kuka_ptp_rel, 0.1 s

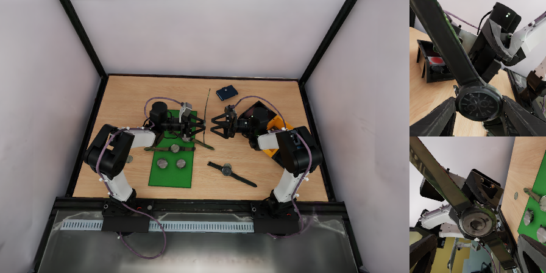R joints 18 102 39 63 -72 85, 300 -39 195, 1 100 0, 10 0 -100, 79. L joints -23 98 42 46 62 -17, 300 9 193, 6 -99 -9, -90 -9 43, 44. Camera -203 19 972, 50 -2 -87, 1 -100 3

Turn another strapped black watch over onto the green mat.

R: PTP_REL {A1 0.63, A2 0.25, A3 0.15, A4 0.09, A5 0.63, A6 -0.01}
R: GRIP(79.9)
L: GRIP(32.7)
